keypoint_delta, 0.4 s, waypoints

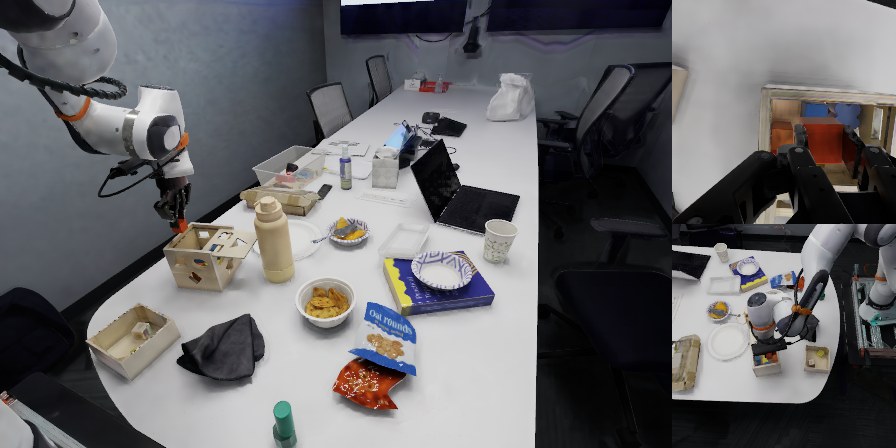R -448 446 755, -19 98 3, 14 -1 99, 28. Camera 649, -2 53 85, 100 4 0

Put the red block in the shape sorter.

R497518518505500528499500472
